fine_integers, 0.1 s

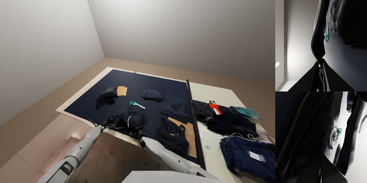R 463 65 35, 79 28 -54, 51 18 84, 0. L 568 316 82, 76 -65 -7, -10 -1 -99, 10. Base. Camera 158 61 913, 69 0 -72, 0 -100 0
46303,6548,3540,13692,19250,10526,0,56776,31630,8183,-8959,17689,-17029,959,0,0,0

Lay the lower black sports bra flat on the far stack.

45439,5252,3543,13657,19232,10554,0,56767,31619,8170,-8961,17715,-17015,0,0,5,-3
